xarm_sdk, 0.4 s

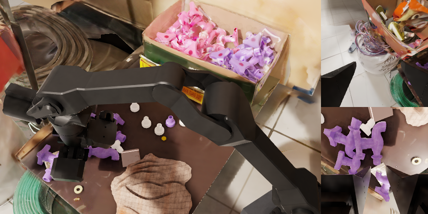R 360 9 58, 24 -6 -97, -80 56 -23, 29. L 352 308 297, 78 -1 -63, 0 -100 2, 86. Camera -49 43 655, 54 -32 -78, -51 -86 0
right.set_servo_cartesian([360.5, 8.8, 57.8, -166.7, 5.2, -124.0])
right.set_gripper_position(288)
left.set_servo_cartesian([352.3, 308.1, 297.4, 178.5, -51.1, 1.1])
left.set_gripper_position(849)

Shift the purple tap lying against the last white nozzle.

right.set_servo_cartesian([365.2, 8.2, 44.9, -166.4, 5.3, -124.0])
left.set_servo_cartesian([352.3, 308.2, 297.6, 178.7, -51.2, 0.9])
